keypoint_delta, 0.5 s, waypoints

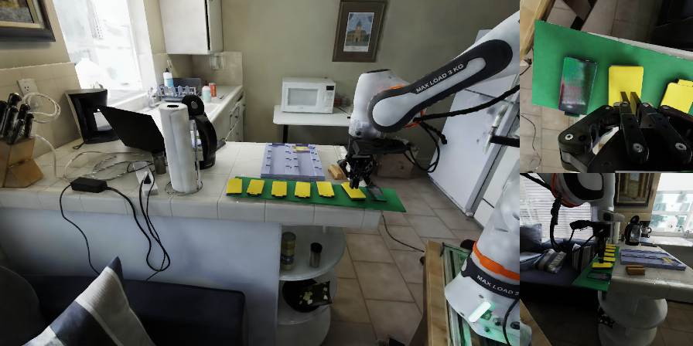R 311 407 727, 0 100 0, -100 0 -7, 10. Camera 460, 0 45 89, 100 -1 0

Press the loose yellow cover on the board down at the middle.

R501521504490500497510500499
